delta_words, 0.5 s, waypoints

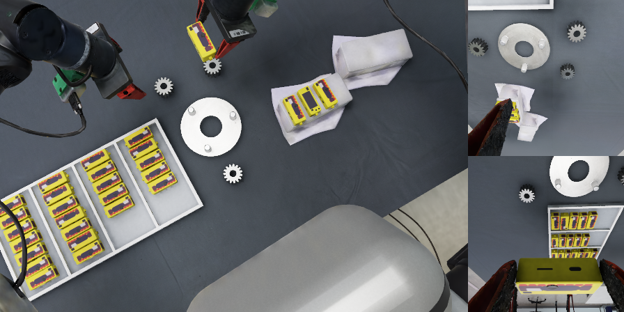R -43 632 311, -37 91 -19, 45 0 -89, 60. L -174 662 264, 28 95 14, -49 1 87, 86. Camera 919, 0 98 18, 100 0 0

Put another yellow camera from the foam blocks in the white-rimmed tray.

R left 104 down 61 near 35 ccw 2 tipright 1 close 13 L open 1
